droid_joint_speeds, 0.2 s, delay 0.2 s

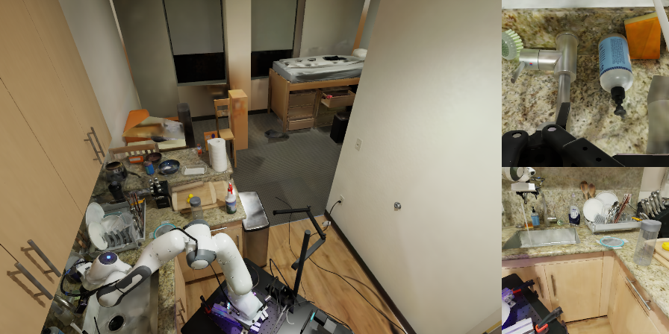R joints 62 13 -13 -112 18 162 -19, 484 568 422, 35 50 -79, -81 59 2, 89. Camera -483 492 1614, 50 -63 -59, -79 -62 0

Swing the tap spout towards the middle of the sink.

[-0.26, 0.01, 0.10, 0.06, 0.28, -0.10, -0.41, 0.00]
